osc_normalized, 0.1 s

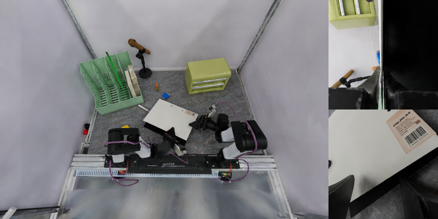R 241 -150 43, 55 78 -28, 40 -55 -73, 69. L 185 -17 66, 75 -61 -27, -23 14 -96, 3. Camera -165 7 948, 49 3 -87, 1 -100 -3

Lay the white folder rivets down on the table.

[0.000, 0.000, 0.000, 0.000, 0.000, 0.000, -0.65, 0.000, 0.000, 0.000, 0.008, -0.002, 0.000, 1.00]
